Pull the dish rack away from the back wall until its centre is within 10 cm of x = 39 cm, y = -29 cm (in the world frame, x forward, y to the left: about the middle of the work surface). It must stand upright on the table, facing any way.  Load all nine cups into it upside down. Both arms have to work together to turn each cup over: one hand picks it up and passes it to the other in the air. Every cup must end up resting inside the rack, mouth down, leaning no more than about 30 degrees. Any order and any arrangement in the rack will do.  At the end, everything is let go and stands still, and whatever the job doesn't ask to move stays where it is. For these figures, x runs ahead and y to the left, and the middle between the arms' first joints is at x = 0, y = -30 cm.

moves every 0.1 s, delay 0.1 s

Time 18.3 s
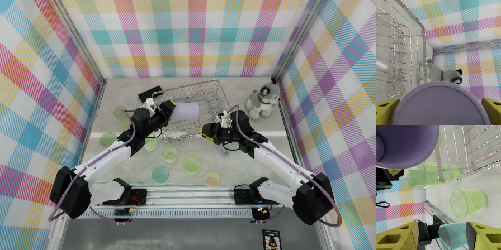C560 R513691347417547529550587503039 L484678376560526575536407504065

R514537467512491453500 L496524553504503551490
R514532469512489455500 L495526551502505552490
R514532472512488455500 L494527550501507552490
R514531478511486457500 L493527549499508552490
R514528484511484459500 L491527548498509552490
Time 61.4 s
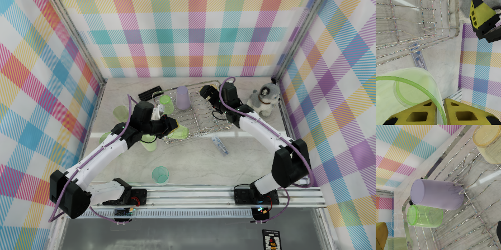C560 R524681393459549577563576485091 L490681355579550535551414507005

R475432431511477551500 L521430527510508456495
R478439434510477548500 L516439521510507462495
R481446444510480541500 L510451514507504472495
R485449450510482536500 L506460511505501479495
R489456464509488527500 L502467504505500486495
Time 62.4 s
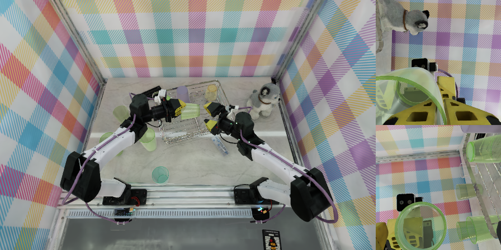C560 R517677367425514565507599487091 L497665369593508535505400507005

R497463486511495508500 L500484499506501496495
R497463486511495507500 L500488499505500497495
R498467488510496506500 L500491499504500498495
R498478491507497504500 L500495499
R498490497503499502500 L500498499
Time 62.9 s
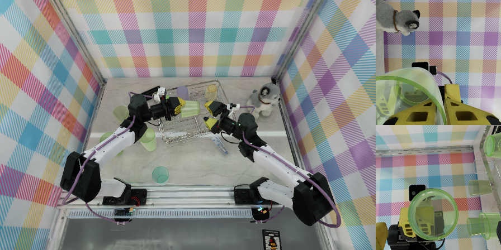C560 R517669364422503562501600497091 L497662369594502534502400502005

R499497500
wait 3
L506501497499499501495
L512500496499498500495
L518500491500499500495
L523500487499500500495
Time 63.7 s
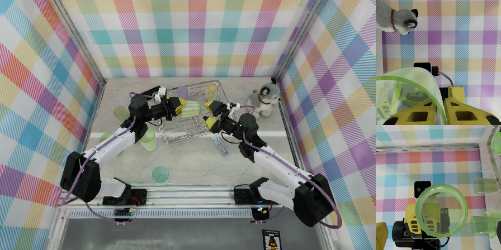C560 R516668364421502562500600498091 L500661367594502533501400502005

L520500486499501501495
L515500488500502501495
L508500495
L503500499
hold
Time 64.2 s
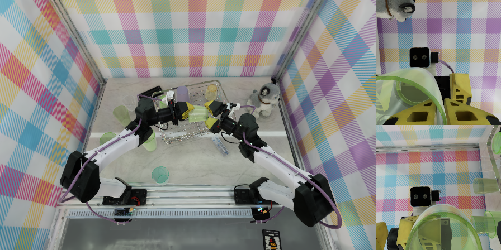C560 R516668364421502562500600498091 L506661362596502528501400502005

hold
R500500501500500500460
R500501501500500500460
R500501500500500500460
R500500500500500500460
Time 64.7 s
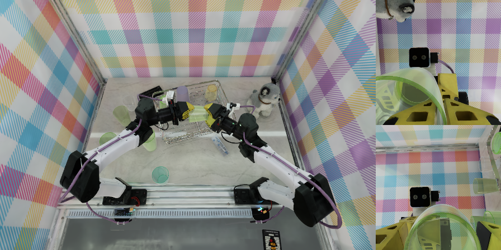C560 R516668364422502562501600497057 L506661362596502529501400501005

R500500500500500500460
R500500500500500500460
hold
hold
hold
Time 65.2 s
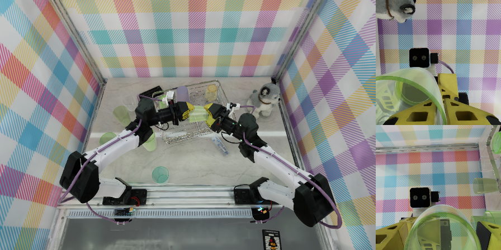C560 R516668364422502562500600497057 L506661362596502530502400502005

hold
hold
L500501501500500500527
L500501501500500500527
L500500501500500499520
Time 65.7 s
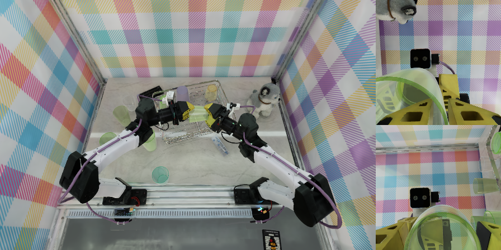C560 R516668364422502562500600497057 L506662362595503531503400502030

L500498500
L500497499
L500497499
L492500494498505500500
L484503488497508501500
L467511485495507504500
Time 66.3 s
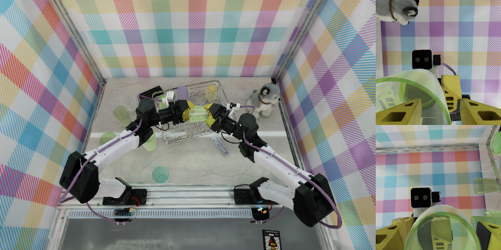C560 R516668364422502562500600497057 L506662362595504530503400502031

L452518483493505507500
R506514510496505492490 L446535469495501520508
R513528520491510484490 L448552458496499533508
R522538532488516474490 L455562445499503543505
R529545539486520466490 L459568441500506548500
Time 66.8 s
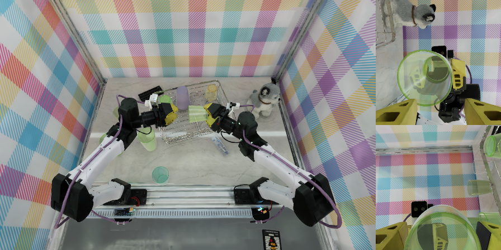C560 R517670366424509564507600494057 L488666356592519533520402501039

R536549545485523459490 L459565444503508550500
R541551546484523454490 L458559446506509550500
R543551545483521451490 L458553446507512549500
R546549543483519449490 L457549449508513549500
R547547539482516448490 L456544454508514548500
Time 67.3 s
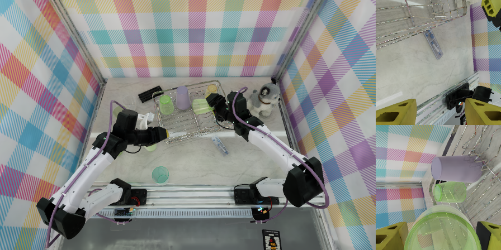C560 R524679384453547574547585476057 L474684339572563530568427489039

R549545536482514447490 L456541458508515547500
R549542534481512447490 L457537462508516545500
R549540532480510447490 L458534465509516544500
R546535529480508450490 L462529469509515539500
R545531525480506452490 L465526473508514535500
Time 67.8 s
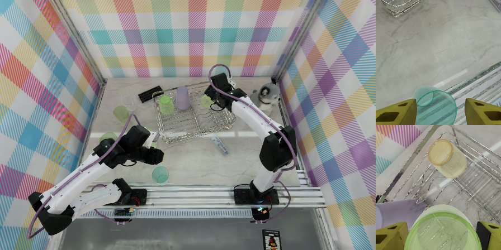C560 R533688404497573568580543458057 L465696323540588526588472461039

R541526518482505459490 L475526482507510526500
R538522514484505464490 L485529489506507518500
R529517509489504475490 L487531491501503513500
R520512508492503484490 L487530492497500509500
R518511502494503489490 L490520495497498506500
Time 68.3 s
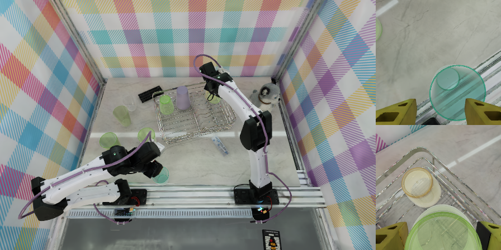C560 R537692416524576560588509454057 L461703317524593528583495444039

R517510499494503491490 L492514497498497504500
R519513495494504491490 L493510498498497503500
R519514495494504491490 L493510498498497503500
R518515495494504492490 L492510497498498503500
R518515495494504492490 L492510497498498504500
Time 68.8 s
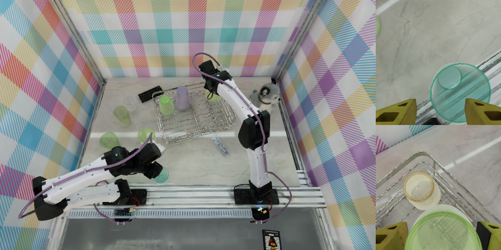C560 R537691417525576560589507455057 L461705316523594527583496444039

R515514496495504493490 L492508497498498503500
R510509497497503495490 L494504499499498502500
R505504498498501498490 L495503499
R502500499 L496502499
R500499499 L497501499
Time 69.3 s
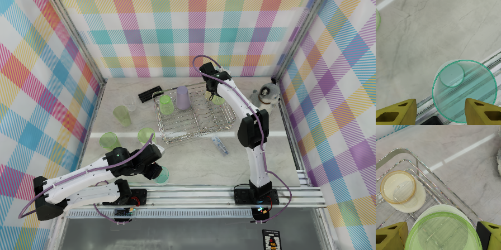C560 R541695416532577556587498452057 L460707316521594526584497446039

L497500499
L497500499
L497500499
L498500500
hold
hold
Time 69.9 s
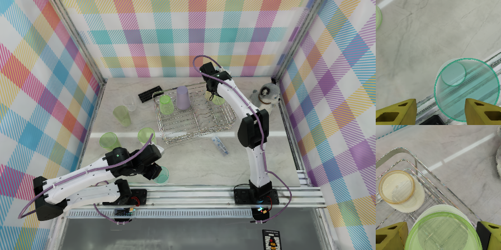C560 R541695416532577555587498451057 L459707316520595526584497446039

hold
R495503502504500502490 L505504503501500498500
R491507503507500503490 L510508505502500496500
R490520504506500503490 L512515507502500496500
R490522505507500503490 L514516508503501495500
R489516508509501504490 L515517509503501494500
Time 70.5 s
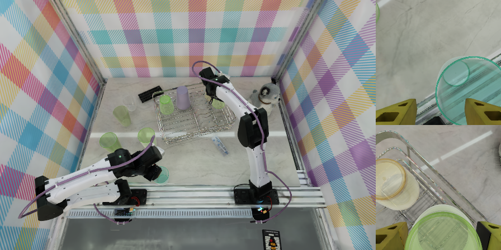C560 R542704415534578553587495452057 L459711315518595525584498446039

R487516508509501504490 L515517509503500495500
R487513507509501504490 L515517509503501495500
R488514506508500504490 L514516509502501495500
R491520499503500503490 L510514506501501497500
R494525493498500502490 L506512504500501499500
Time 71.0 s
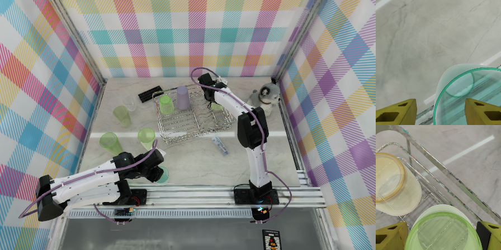C560 R541710417535574558587498451057 L460720316519595526585498447039

R494525493497500503490 L506506503
R494525493496499503490 L507503503
R494525493496499504490 L508501503501502498500
R493525493496499504490 L508501503501502498500
R492525493495499504490 L508500503501502498500
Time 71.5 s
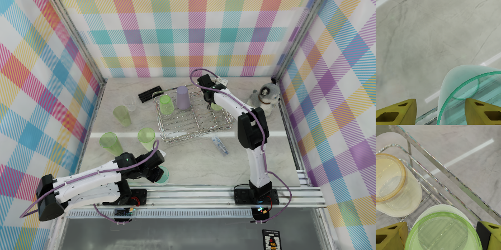C560 R541710417535573559587498451057 L459722316517595526585499447039

R492525493495499504490 L507501503
R492525493495499504514 L506500502501502498460
R492525493495499504510 L505500501501502498460
R492525493495499504509 L503500500500501499483
R493520495497499503500 L502500500500501500495
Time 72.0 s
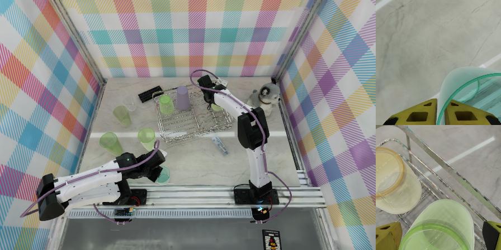C560 R540712415534575557587498451067 L461722317519595526584498446005

R495514498 L501499500500500500495
R496508500 L501499500500500500495
R489491497502500505500 L498489494496500500495
R482479490503499508500 L495480488493500500495
R471457479509498520500 L500460487490494489495
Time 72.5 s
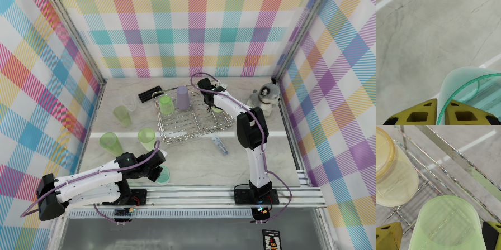C560 R540716414533577555587498451067 L461722317519595526584498446005

R460435469514496532500 L506444488488489477495
R452414456520494544525 L517429501489483463495
R451397454526494551525 L527423511490481454495
R459402452525493554513 L537430529490483452495
R465413451523491554500 L545436544491485450495
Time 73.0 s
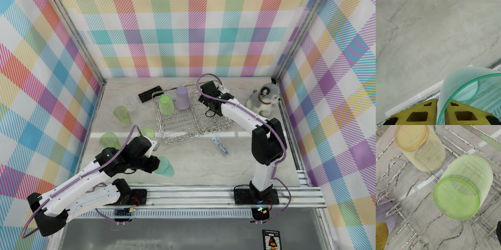C560 R529696396497573568579544457091 L465700321548584526586461468005

R468425451520486553500 L550438559493489447495
R469430451520482551500 L554436568496492445495
R470429452520478551500 L554434569499496443495
R472425452522476550500 L551434565501499443495
R477427455522475547500 L545439556502501446495
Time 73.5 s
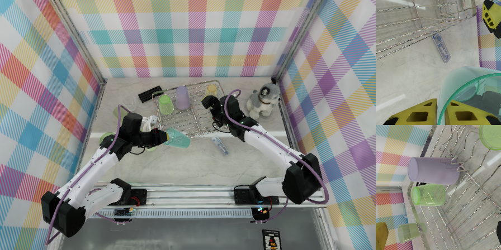C560 R523684378454550573549583474091 L479690345577555532560421492005

R483430458521476544500 L539441551502502449495
R488438465519480538500 L532447542503502455495
R490445469518482532500 L525451537503501460495
R495457478514489523500 L517462526501501470495
R500466486510494517500 L511471517499501479495
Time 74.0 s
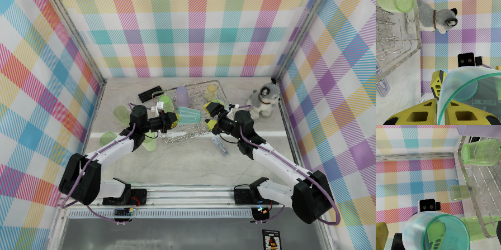C560 R517677366425517564513599489091 L492684366592517535517402502005

R503468491510498512500 L506474505501502486495
R504468493510499508500 L504477500502502490495
R504469493510499506500 L502480498503503493495
R504470493510499505500 L502484498504503495495
R503471493510499505500 L502487498503503496495
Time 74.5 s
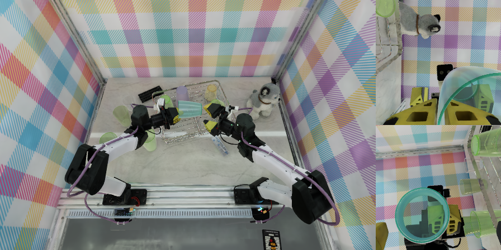C560 R517676365423511563505599488091 L494680369593506536505400505005

R503471494510499505500 L502488498503503497495
R503475495509499504500 L502490498503502497495
R502484497506499502500 L501492499502501498495
R501494499503499501500 L501494500
L501497501
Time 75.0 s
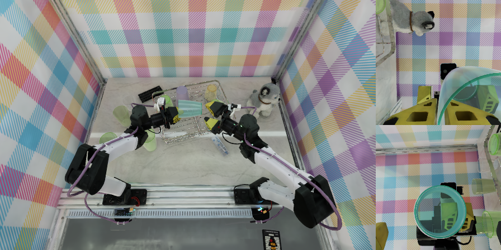C560 R517669363422502562500600497091 L495678368594503535502400503005

hold
hold
R500502501
R500502501 L500498501
R500502501 L500498501
R500502501
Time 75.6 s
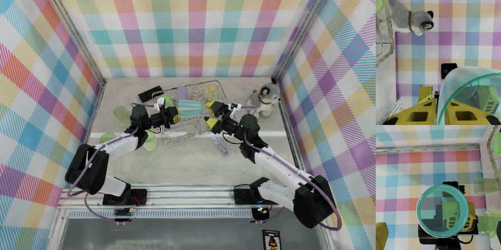C560 R517668363421501562500600498091 L495678368594502535502400503005

R500502501
R500502500
R499502500
R499502500
R499502500
R500502500
R500502500
R499502500
R500502500
R500502500 L506501499500498500495
R500502501 L513501498500496500495
R500502500 L520501493500497500495
R500502500 L526501488500499500495
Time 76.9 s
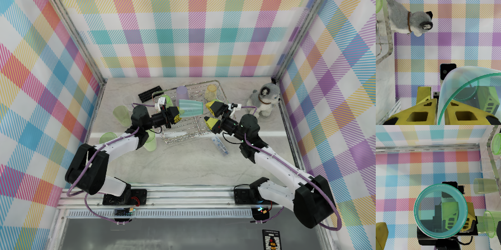C560 R518668363422501562500600498091 L498677367594502535501400502005

L522501487500501500495
L518501488500502500495
L509501494
L505501498
L502501501
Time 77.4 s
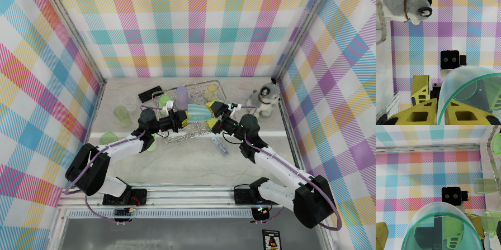C560 R518668363422501562500600498091 L505677362595502531501400502005

L501501501
R500502500499500499460 L501501501
R500502500499500499460 L501501501
R500501500499500499460
R500502500499501499460
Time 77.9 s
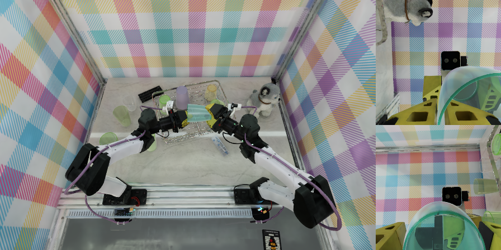C560 R518668363422501562500600498060 L505677362595502531502400502005

R500502500499500499460
R500502500499500499460
hold
hold
hold
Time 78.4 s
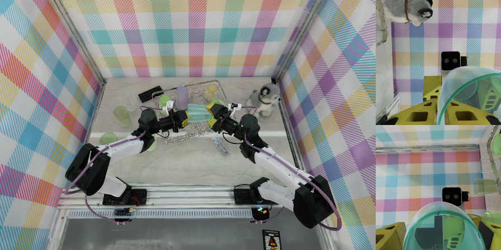C560 R518668364422501562500600498060 L505677362595502532502400503005

hold
L500500500501500500527
L500500500501500500527
L500500500501500500520
R499491500503500502490
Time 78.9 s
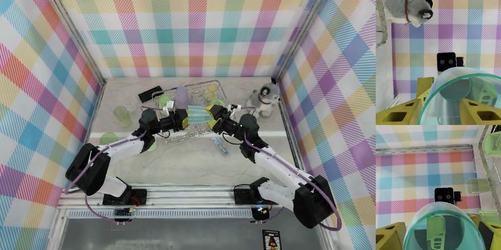C560 R518671364422506562503600494060 L505678362594502533502400503031

R499490501503500503490
R499490501503500503490
R499490500503500503490 L490503494499504501500
R499490500503500503490 L481506488497507503500
R499491500503500503490 L461513486495505506500
R500491500503500502490 L443519484493503510500
R495504506502501494490 L427528482494493523508
R490517512502501485490 L421538480494485535508
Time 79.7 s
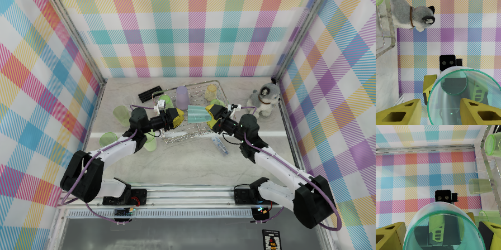C560 R518670364422504562502600496060 L489677364592507538508400501035

R480526520505499473490 L423542473496484543505
R474533525507498463490 L425545471496484547500
R469538527510495455490 L421544472495486549500
R468541527512492450490 L419542467493488550500
R468544526513489448490 L419541464489494548500
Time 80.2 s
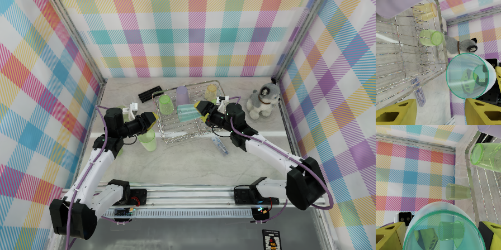C560 R507675372423522560533594507060 L461680361570539560550413499039

R470546524513486446490 L421540461485498545500
R473547521512483446490 L421536459482503542500
R476547519511481446490 L424534458478507540500
R478546517510478447490 L426531458474511537500
R481546515509476447490 L429527457471513534500
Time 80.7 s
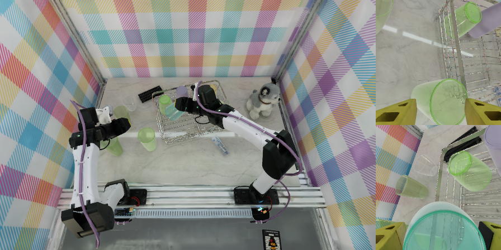C560 R489682385433551554573560534060 L425687356530573561588454513039

R484543512507476449490 L434521460471514530500
R487541510506476452490 L438517464472513527500
R492536506504479458490 L452518474478511522500
R495533504503482463490 L462520483484509517500
R497523501502487474490 L487521485489507506500
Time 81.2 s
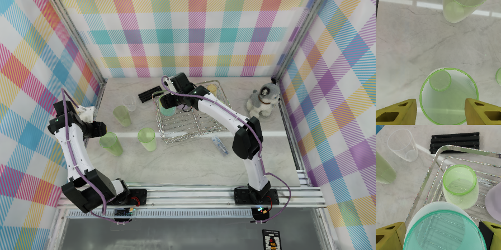C560 R474686396447570549577515562060 L396691351500592540599495511039

R495513500502489483490 L503520487493505498500
R502513496499493488490 L510517487494502495500
R506515495497496490490 L512516486494501494500
R509521492495498490490 L511512487495500494500
R509524493494499490490 L511511487495500494500
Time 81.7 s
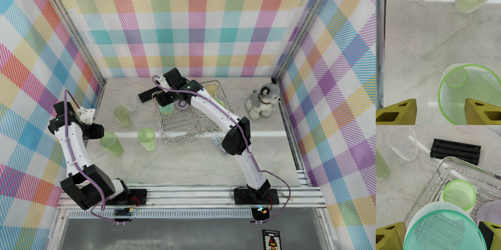C560 R470684399449571549571503570060 L392694351496593537600502505039

R508524494494500491490 L511511486495499494500
R507523494495500492490 L512511486495499493500
R507520494495500493490 L511509487495499494500
R506514495496500495490 L509504490497499495500
R504511496497500496490 L508502492498499496500
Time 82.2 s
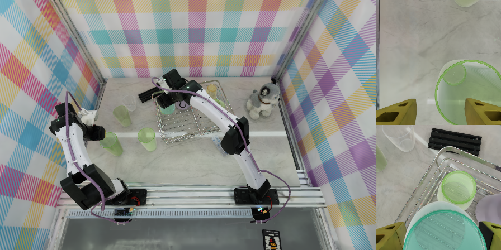C560 R471687398453575547571501570060 L393697349498594534600500505039

R502507497 L506500494499499497500
R500503499 L504499496
L502499498
hold
hold
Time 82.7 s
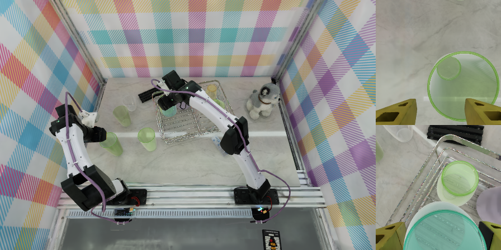C560 R472690397455578545571500570060 L395697347501595532600497505039

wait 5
R500498501
R500498501
R500498501
R500498501
R500498501
R500498501
R494504503 L496504506502501501500
R489510505 L493509511503501502500
R487518506502500501490 L492515513504500503500
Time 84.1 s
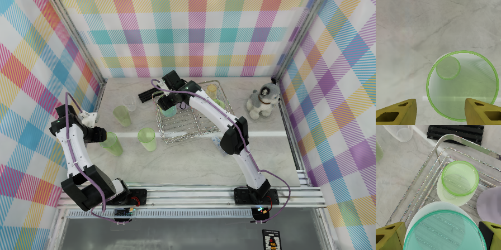C560 R472690397455578545571500570060 L395698347501595532600497506039

R488524505502500502490 L492518515504500503500
R492532503 L492520515504501502500
R495536502501500502490 L492519515503501502500
R497525502502500503490 L492519515503500502500
R496509503504501505490 L493521514
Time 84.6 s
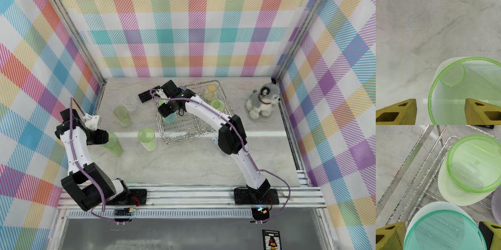C560 R470709397459582541571500571060 L394705349500594533600498506039

R497501502503501504490 L496519510500500500500
R501500498501500502490 L498516506498500499500
R504500496 L498510506
R504500496 L498507505
R503500496 L498506505
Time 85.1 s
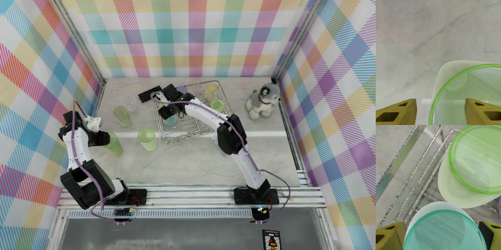C560 R470712398458580542571500571060 L394710349501595533600497507039

R503500496 L498506506
R503500496 L498506506
R504500496 L498505506
R503500496500501501514 L498504505500501500460
R503500496499501500510 L499502503500501501460
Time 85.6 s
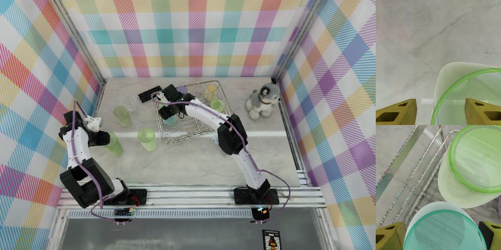C560 R470712397457580543571500571060 L393711350501595532600496507017

R503500497499500500509 L500501502500501501482
R500493499 L500500501500501501495
R500492499 L500500500500500500495
R500493499 L499500499500500500495
R500480497501500504500 L506489497500500496495
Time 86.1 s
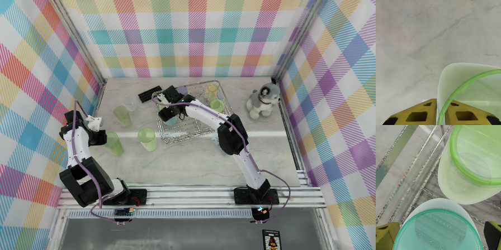C560 R471714397458581542571500571070 L393711351501595532600497506006

R501468494502500506500 L514477494500501492495
R506453487501504514500 L518452497509497484495
R509443482500508521500 L520429503520493477495
R516438477497514529522 L524412510529489470495
R518434478495519536522 L532403514534488465495
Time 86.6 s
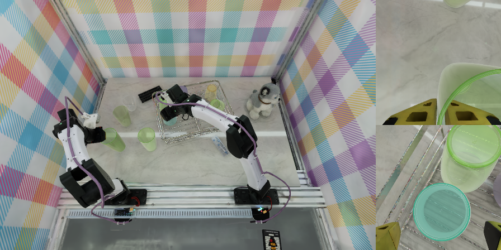C560 R475703391453577544574507567075 L396701351511591541598484510006

R523439479493520540512 L550410521532493461495
R526443480491520542500 L563420526530498458495
R531450484490519543500 L576436524523503457495
R535454487489518543500 L583444524519506458495
R535457488489515543500 L587457520513510459495
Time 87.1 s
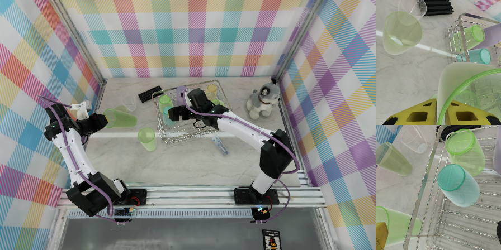C560 R490686377436559550577545545091 L413678360538563567582443507006

R534458487489512544500 L586465517509511460495
R532458487489510544500 L584472518506512463495
R531458487489508544500 L582475518504513464495
R529459487489506544500 L580474518505512465495
R529461487489505543500 L579471518506512465495
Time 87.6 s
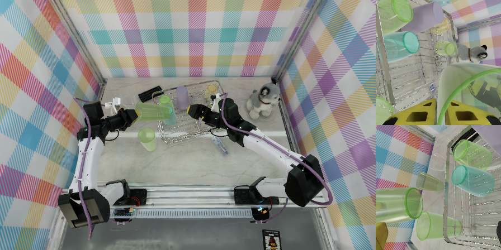C560 R509676368424531557549585519091 L453678366574537556545411499006

R527465489490504540500 L575473516505512466495
R525468490491503536500 L571474515505511467495
R521472493493503531500 L558474513505508472495
R518477495495503526500 L549473510506506475495
R513485499496503519500 L533473507505504481495
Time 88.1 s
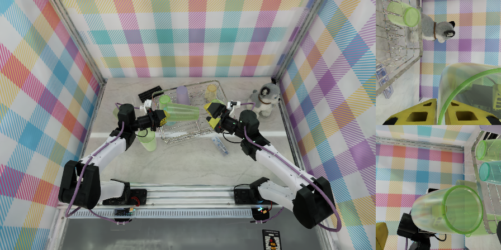C560 R519670364421510561515599503091 L481683367591516538515401505006

R510492502495503513500 L523478503504504486495
R506494503498502508500 L510478503505501491495
R504494504500501505500 L503479503506499494495
R503493504502501503500 L500480503507499496495
R503493504503501503500 L499481503508499496495
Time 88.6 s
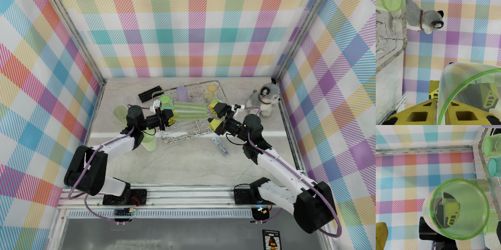C560 R521670363422505563503600495091 L489683368594507533505401509006

R502493504503501502500 L499482503508499497495
R502493504503501502500 L499482503508498497495
R502495503503500502500 L499485503507498497495
R501497502 L499487503505499498495
L499490502504499499495
